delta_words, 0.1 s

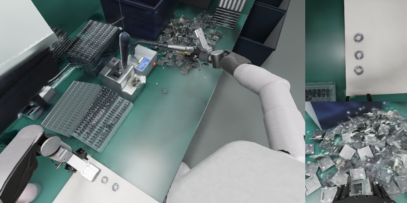R 220 825 790, -38 59 71, 88 0 47, 34. L -282 756 127, 10 99 -5, -49 0 -87, 36. Camera 879, 0 88 48, 100 0 0

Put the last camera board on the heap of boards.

R right 13 up 28 near 18 tipaway 0 open 1 L right 0 close 1
